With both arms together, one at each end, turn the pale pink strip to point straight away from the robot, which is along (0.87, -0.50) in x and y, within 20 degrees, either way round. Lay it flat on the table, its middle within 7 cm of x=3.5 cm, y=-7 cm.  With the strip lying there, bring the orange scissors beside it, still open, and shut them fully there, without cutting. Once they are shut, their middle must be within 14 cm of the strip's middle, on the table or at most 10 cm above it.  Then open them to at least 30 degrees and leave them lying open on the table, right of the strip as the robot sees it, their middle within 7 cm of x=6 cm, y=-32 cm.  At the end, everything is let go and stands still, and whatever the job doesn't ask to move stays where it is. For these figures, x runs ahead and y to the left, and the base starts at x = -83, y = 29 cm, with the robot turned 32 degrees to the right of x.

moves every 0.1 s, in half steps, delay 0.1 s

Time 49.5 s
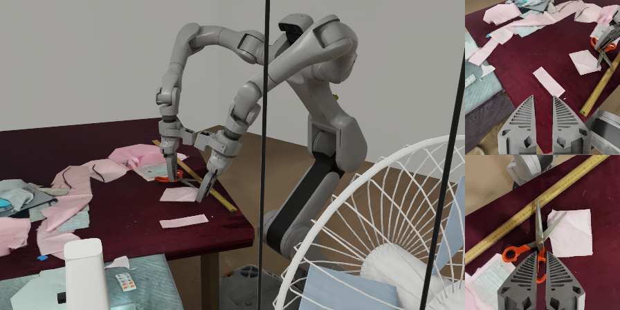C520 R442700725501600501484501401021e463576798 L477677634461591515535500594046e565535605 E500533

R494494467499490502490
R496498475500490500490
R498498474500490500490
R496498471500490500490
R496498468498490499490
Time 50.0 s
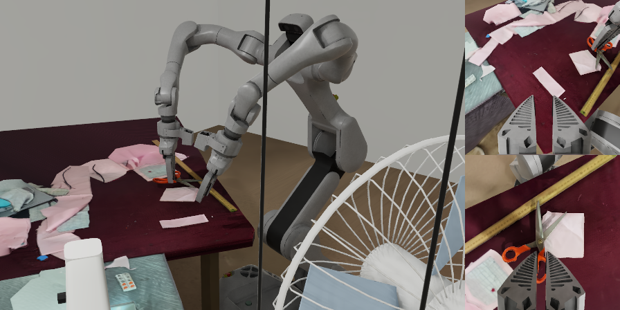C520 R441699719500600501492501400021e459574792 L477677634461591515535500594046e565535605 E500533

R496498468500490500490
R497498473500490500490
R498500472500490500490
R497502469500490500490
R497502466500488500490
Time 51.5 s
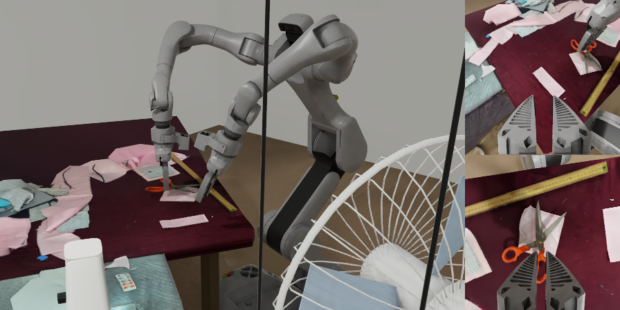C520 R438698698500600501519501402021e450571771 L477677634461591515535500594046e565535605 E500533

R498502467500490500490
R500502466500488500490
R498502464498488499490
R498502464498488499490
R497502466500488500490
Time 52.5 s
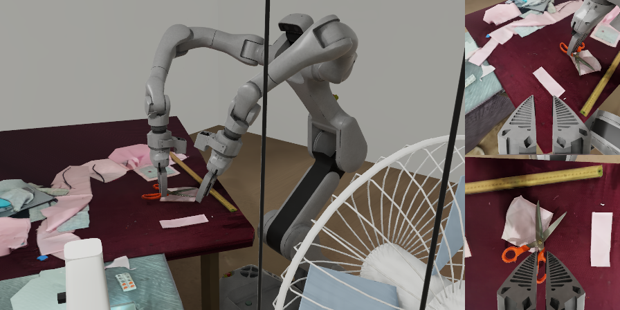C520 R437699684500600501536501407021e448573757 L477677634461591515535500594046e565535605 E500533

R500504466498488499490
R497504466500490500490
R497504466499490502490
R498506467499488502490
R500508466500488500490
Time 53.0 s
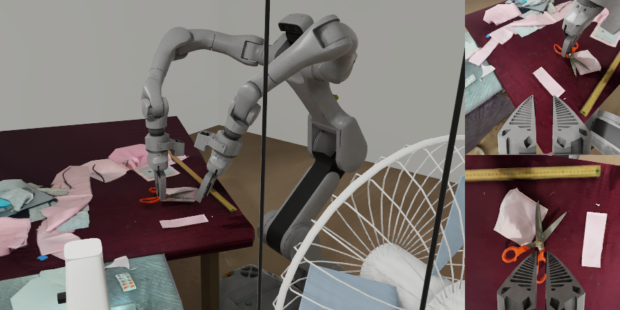C520 R436699677500600501544501410021e449575749 L477677634461591515535500594046e565535605 E500533

R498508464500488500490
R498510464498488499490
R501508471498490499490
R500508476500492500490
R499508473500492500490
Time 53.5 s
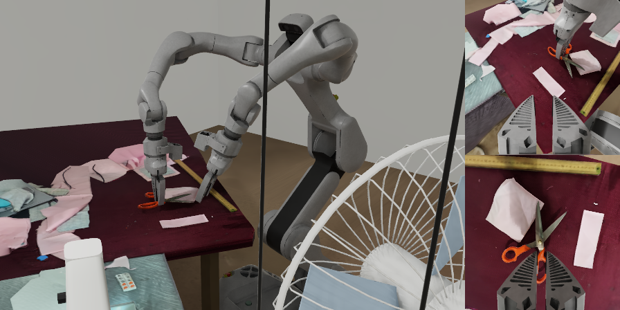C520 R436701671501600501551501414021e449578742 L477677634461591515535500594046e565535605 E500533

R499508473500490500490
R500508476500492500490
R500506478498492499490
R500506478497494500490
R501506481499494502490
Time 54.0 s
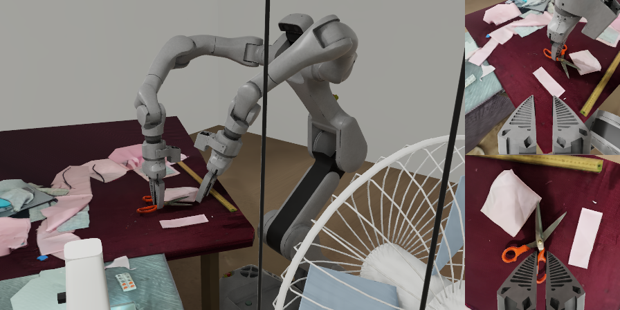C520 R435702666501600501557501418021e451581736 L477677634461591515535500594046e565535605 E500533

R500504483
R500504483498496499490
R500506486498496499490
R500506486500496500490
R502504487500496500490
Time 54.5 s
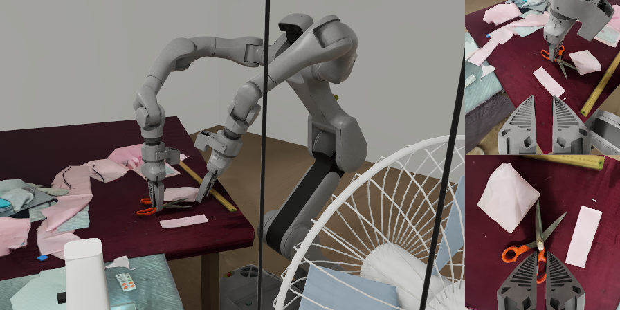C520 R435703663500600501559501420021e452583733 L477677634461591515535500594046e565535605 E500533

R502504487
R501504488498496499490
R501504488
R500504490
R501504491500496500490
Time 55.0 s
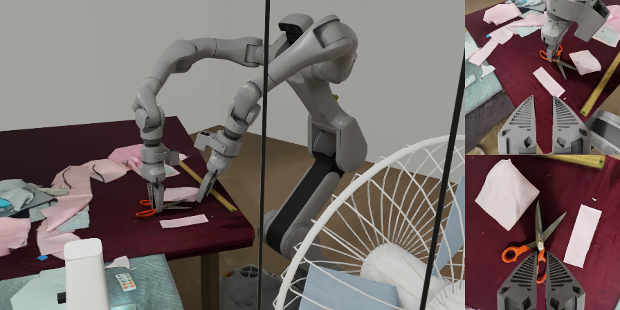C520 R435703661501600501561500421021e453584731 L477677634461591515535500594046e565535605 E500533

R501504491
R502504490
R501504488
R501504488498498499490
R502504490498496499490
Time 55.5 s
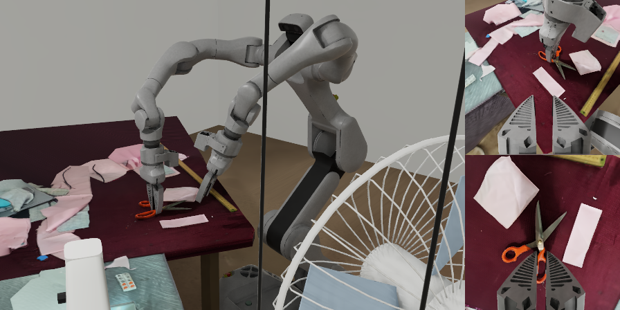C520 R435704660501600501562501422021e454586729 L477677634461591515535500594046e565535605 E500533

R501504491
R501502491
R501502491
R502502494
R502502494
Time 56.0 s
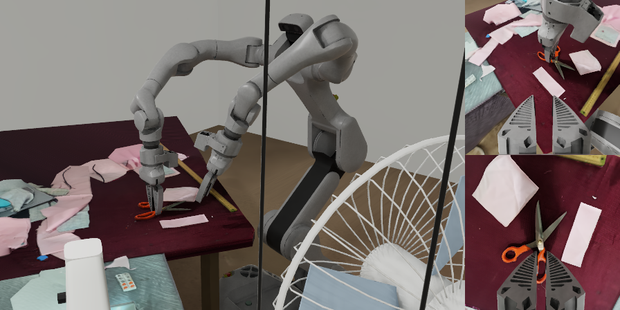C520 R435704659501600501564500423021e454587727 L477677634461591515535500594046e565535605 E500533

R502502497
R503502495
hold
hold
hold
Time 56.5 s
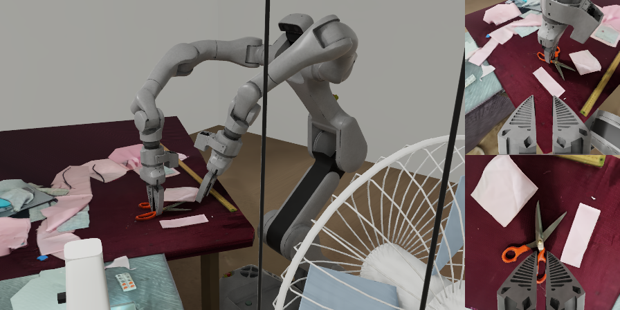C520 R435704658501600501564500423021e454587727 L477677634461591515535500594046e565535605 E500533

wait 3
R498502499
R498504499
R500506500
R502506501
R502506501
R502506501
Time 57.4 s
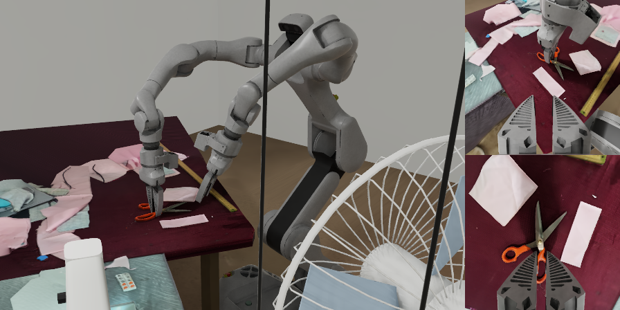C520 R435705658501600500564500423021e454587727 L477677634461591515535500594046e565535605 E500533

R502506501
R500500500
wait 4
R502500501500500500519
R502500501500500500519
R500500500500500500515
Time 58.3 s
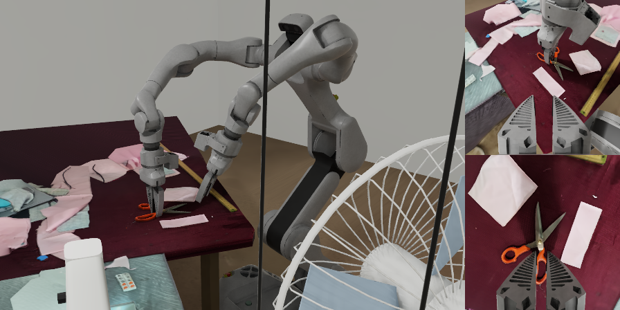C520 R435705658501600501564500423030e455588727 L477677634461591515535500594046e565535605 E500533

hold
hold
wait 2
R500490500
R500480500
R497478500
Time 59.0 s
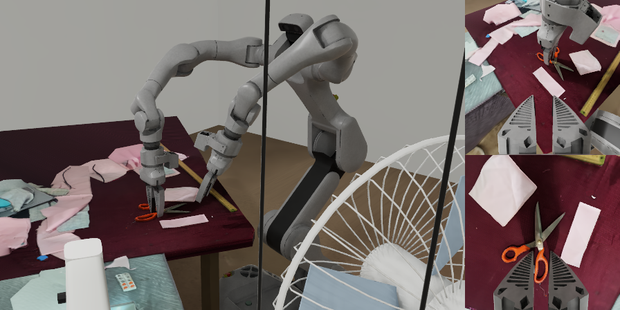C520 R435704658501600500564500423038e454587727 L477677634461591515535500594046e565535605 E500533

R499484502
R491490506500510500518
R484494509500520500518
R479496510502522501510
R480498511502520501516
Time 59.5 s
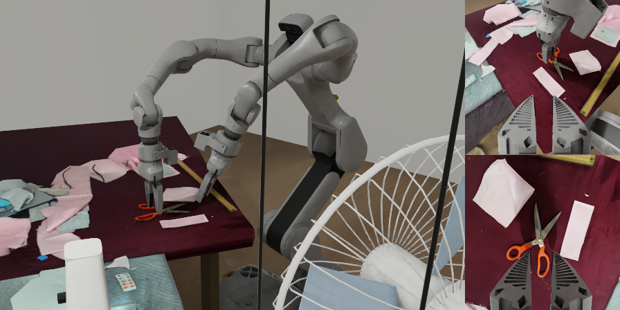C520 R434701658501600500557500418054e453585729 L477677634461591515535500594046e565535605 E500533

R480500511500520500515
R480502511500518500508
R483502510502514501500
R486502510502514501515
R486504510502514501515
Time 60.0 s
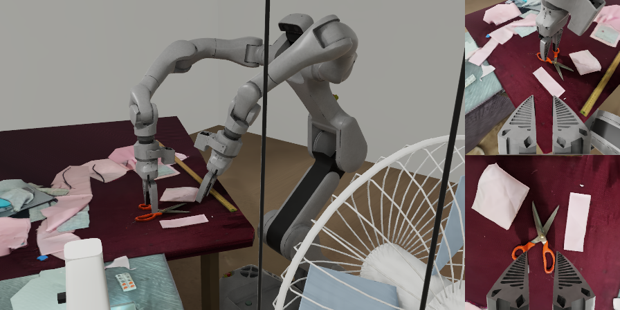C520 R430700659501600500544500410072e453584731 L477677634461591515535500594046e565535605 E500533

R486504510502512501508
R487506508500512500500
R490506508500510500500
R493506510502510501500
R496506509503506500500
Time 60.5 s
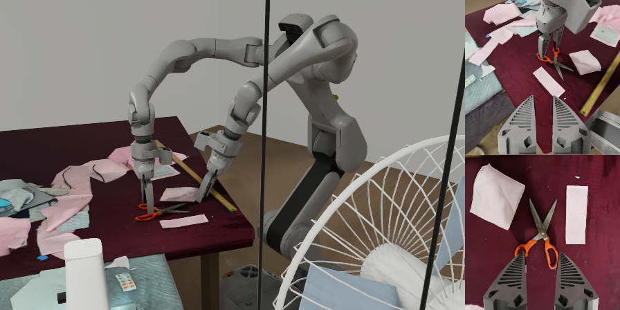C520 R427700660500600500535500407082e452585732 L477677634461591515535500594046e565535605 E500533

R493504507500506500500
R494506505500506500500
R495506507500508500500
R493506507501508498500
R493506507503506500500
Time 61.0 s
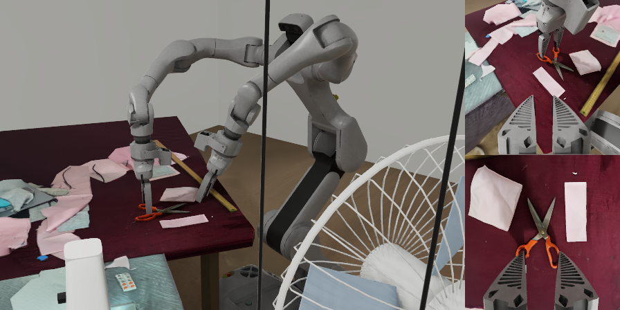C520 R426700661500600500530500405082e452585733 L477677634461591515535500594046e565535605 E500533

R495506507502506501500
R499506504500506500500
R494504505500508500500
R491504506500508500500
R493506507502506501500
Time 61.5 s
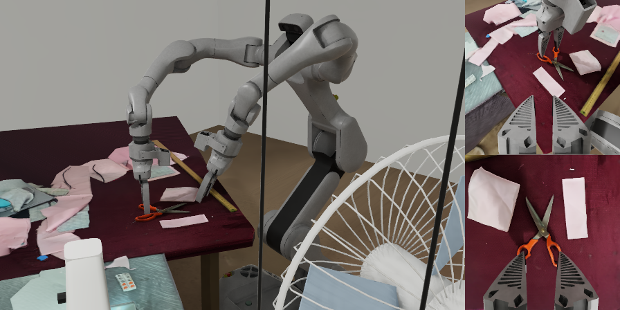C520 R425701661500600500525500403082e452585734 L477677634461591515535500594046e565535605 E500533

R494506508503504500500
R498506506
R501506506
R505504503
R505504503
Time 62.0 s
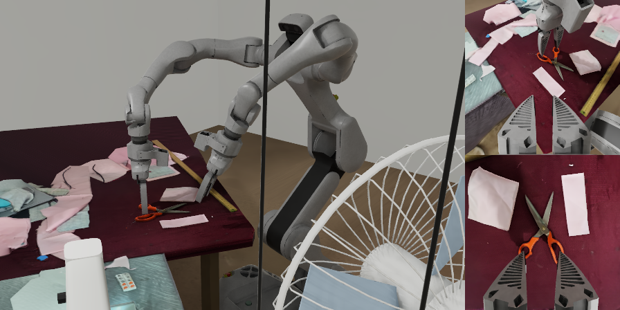C520 R424701662500600501522501403082e452586734 L477677634461591515535500594046e565535605 E500533

R500504503
hold
hold
hold
hold
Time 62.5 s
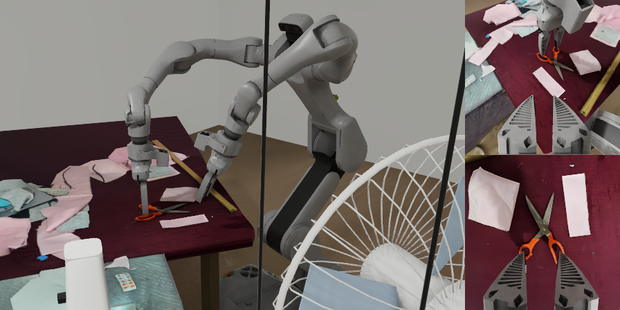C520 R424701662500600501522501403082e452586734 L477677634461591515535500594046e565535605 E500533

R502502501
R502504501
R500506500
R497508500
R497508500
R497508500
R496508499
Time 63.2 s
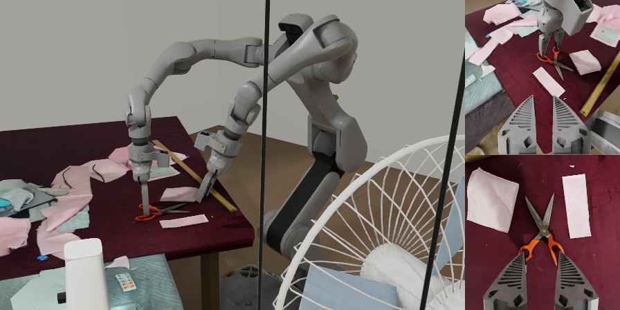C520 R425703662501600501522501403082e452586734 L477677634461591515535500594046e565535605 E500533

R494506501
R494506501
R494508501
R496510502
R497508500
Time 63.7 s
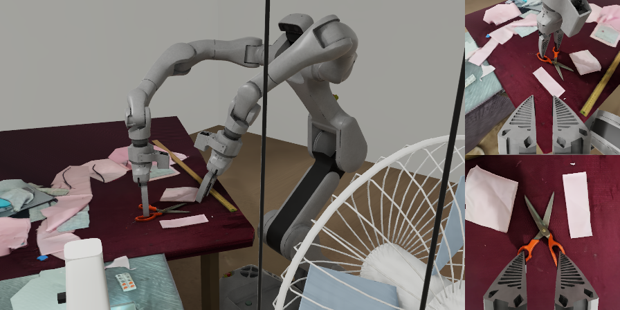C520 R424704662501600501522501402082e452587733 L477677634461591515535500594046e565535605 E500533

R497508500
R496508499
R494508501
R497506500
R497506500
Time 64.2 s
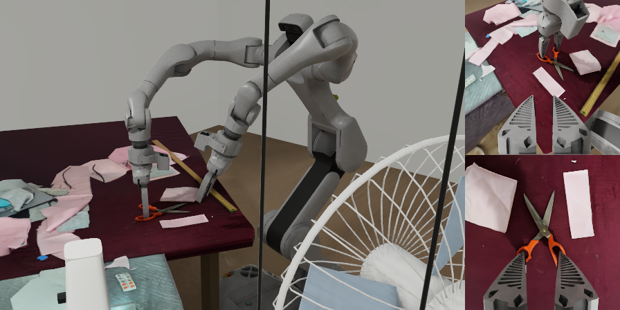C520 R424705662501600501522501402082e452588733 L477677634461591515535500594046e565535605 E500533

R497508500
R496508502
R496508502
R494508501
R496506499
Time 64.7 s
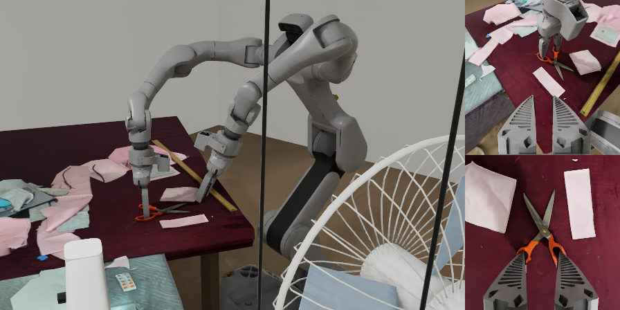C520 R425706662501600501522501402082e452589733 L477677634461591515535500594046e565535605 E500533

R497506500
R500500500
hold
R500498500
R497498500
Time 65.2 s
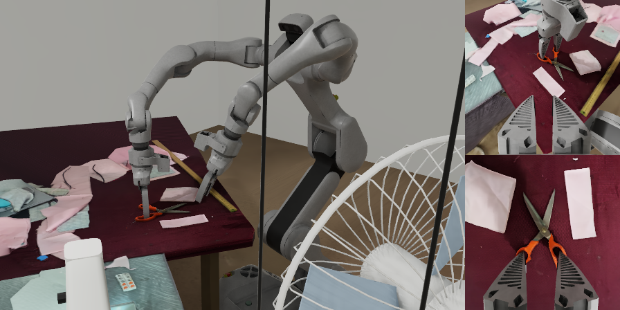C520 R425707662501600501522501403082e452589733 L477677634461591515535500594046e565535605 E500533

R494498501
R494498501
R494498501
R496496502
R496494502
R496494499500500500460
R496498499500500500460
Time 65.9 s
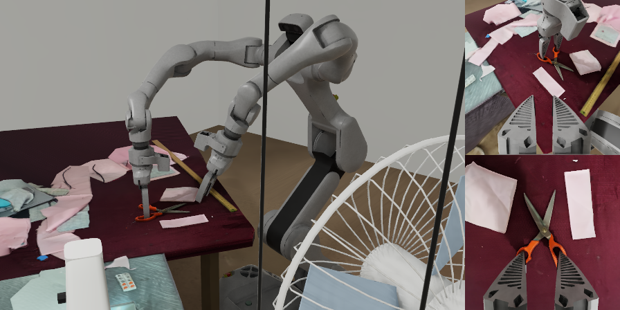C520 R424706663501600501522501403073e452588733 L477677634461591515535500594046e565535605 E500533

R498500499500500500460
R504500498500500500474
R504500498500500500482
R501500498500500500493
R498500499500500500493
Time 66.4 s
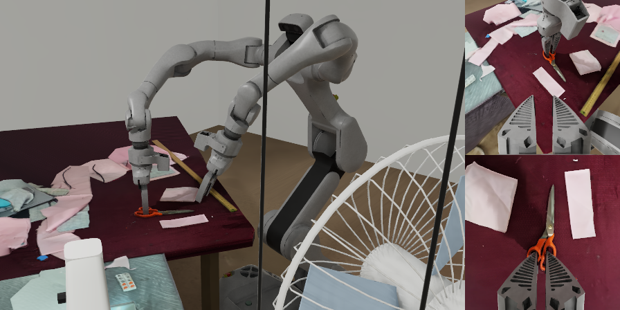C520 R424706663500600501523501403019e452588733 L477677634461591515535500594046e565535605 E500533

R498500499500500500493
R500480500
R503462500
R497466498
R493484495
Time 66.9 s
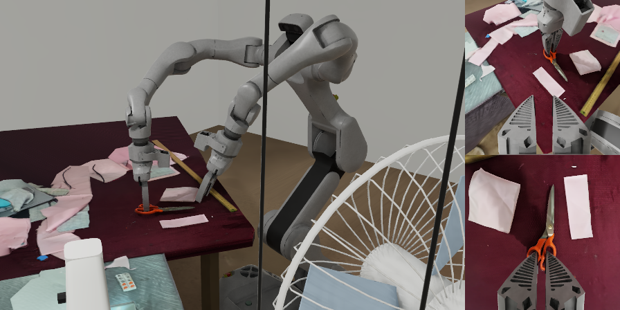C520 R425702663501600502523502403019e452586734 L477677634461591515535500594046e565535605 E500533

R496496495
R498496496
R498496496
R498496496
R498498496
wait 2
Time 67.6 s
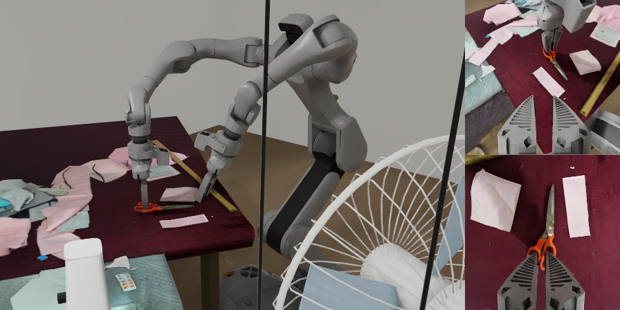C520 R424701663500600501523501403019e452585734 L477677634461591515535500594046e565535605 E500533

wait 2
R496500509498510499490
R489500519498520499490
R483500525500522500504
R481502531502522501500
R483504532502522501500
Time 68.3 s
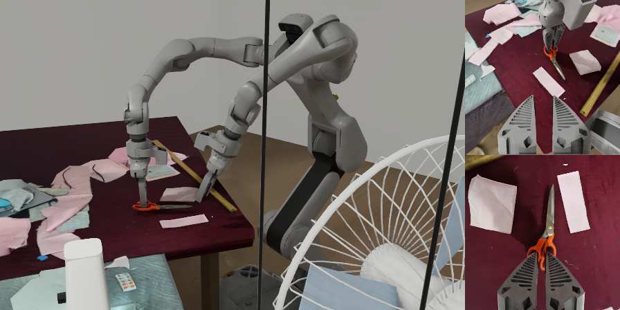C520 R423700665501600500511500401019e451584738 L477677634461591515535500594046e565535605 E500533

R482502529502520501500
R482502529502522501490
R481502531500524500490
R482502529500520500504
R482502529502520501500
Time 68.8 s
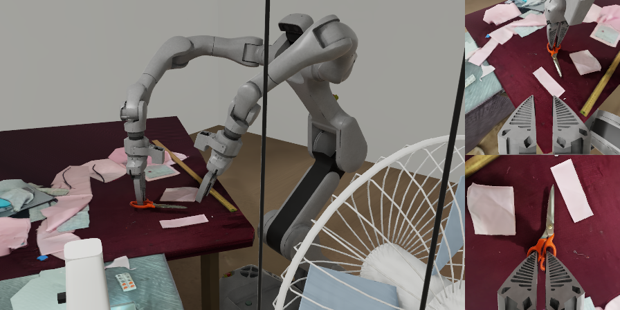C520 R419700671501600500492500400019e449582744 L477677634461591515535500594046e565535605 E500533

R484504530502522501500
R484504530502522501500
R484502530502522501490
R484502530500522500490
R484504530501520498504
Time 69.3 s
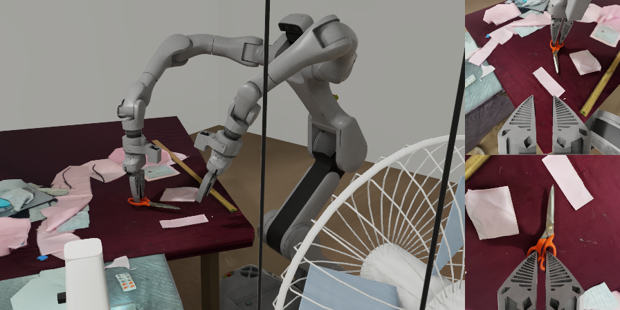C520 R416700677501600500474500403019e449581748 L477677634461591515535500594046e565535605 E500533

R482504529502522501500e498488510
R481504531502524501500e499486512
R481498523502520501500
R481500523500520500490
R481504531500522500504
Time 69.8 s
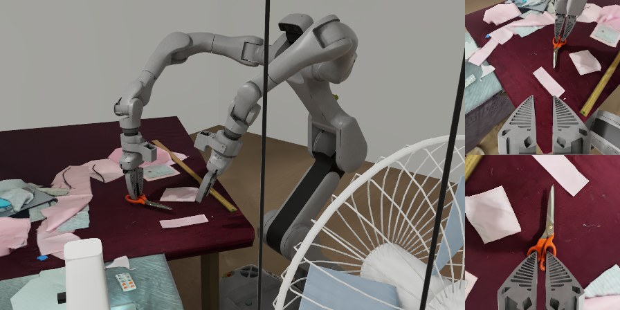C520 R412700682501600500457500410019e448579752 L477677634461591515535500594046e565535605 E500533

R484504530502520501500
R485502529502522501500
R482502529502524501500
R482504529502520501490
R483504527500520500490
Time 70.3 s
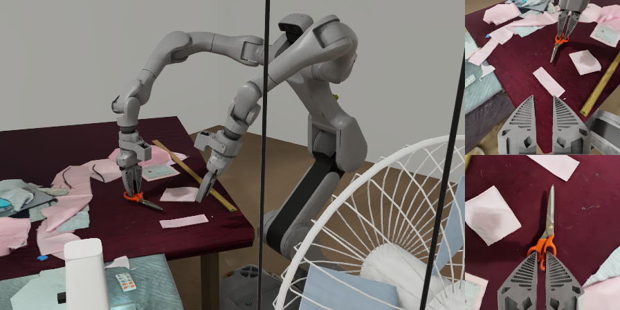C520 R409700688501600500441501419019e448579755 L477677634461591515535500594046e565535605 E500533

R483504527500522500504
R482504529500522503500
R490502518500512503500
R492504519500510500500
R489506519500512500500
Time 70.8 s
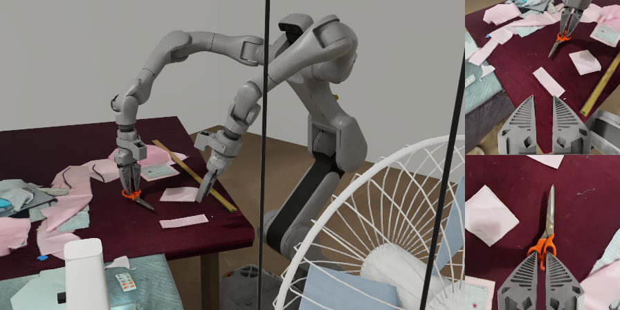C520 R406700693501600500430500429019e448579758 L477677634461591515535500594046e565535605 E500533

R485508521502516501490
R488510521502514501504
R490510518502512501500
R494510515500510500500
R494510513500508500500
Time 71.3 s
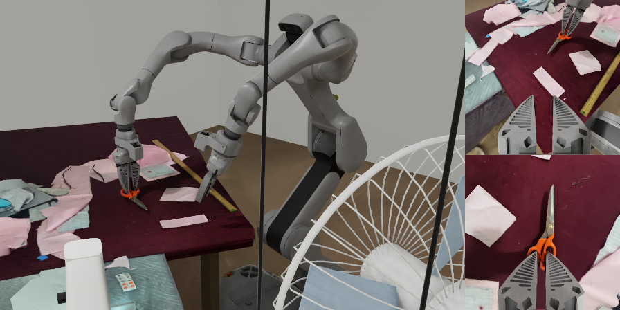C520 R404701696500600500422500437019e448579760 L477677634461591515535500594046e565535605 E500533

R494510513500508500500
R494510513500508500490
R493508510500508500490
R494508508502508501504
R494508508502506501500
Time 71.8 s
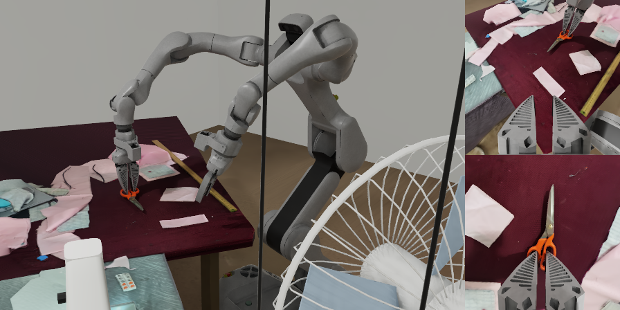C520 R403702699501600500418500442019e448580761 L477677634461591515535500594046e565535605 E500533

R495506507
R497506505500504500500
R497506505
R495506507500506500500
R497508505
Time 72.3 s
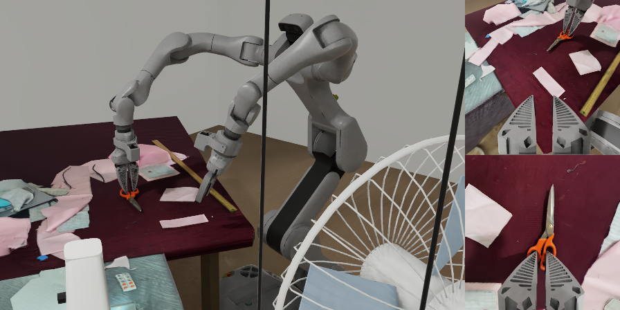C520 R402703700501600500416501445019e448581761 L477677634461591515535500594046e565535605 E500533

R498510503
R499510502
R499508502
R500510500
R498510499
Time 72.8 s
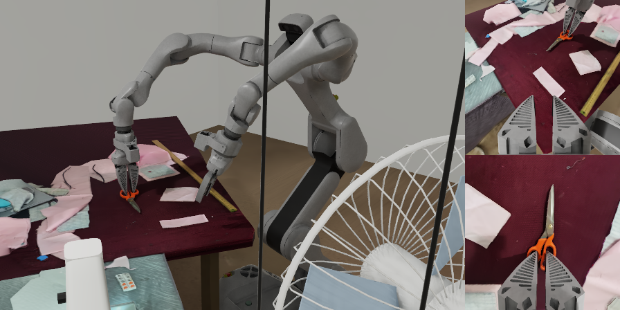C520 R402704701501600500416501446019e448582761 L477677634461591515535500594046e565535605 E500533

R500510500
R500506500
R500504500500498500540
R500504500500498500540
R500504500500500500540
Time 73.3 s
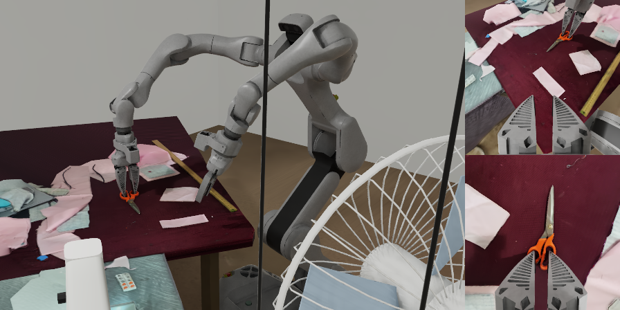C520 R402705700501600500416501446043e448582760 L477677634461591515535500594046e565535605 E500533

R499504502500500500540
R499502502500500500533
R499502502500500500516
hold
hold
